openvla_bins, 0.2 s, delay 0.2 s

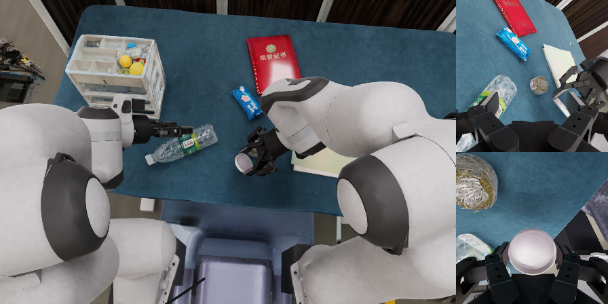R 54 28 1038, -64 45 63, 20 88 -43, 56. L -125 -66 993, 80 -6 59, 59 18 -78, 85. Camera 1077, 0 -34 -94

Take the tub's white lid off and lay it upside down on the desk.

126 135 135 129 147 106 47 122 132 133 132 110 148 254
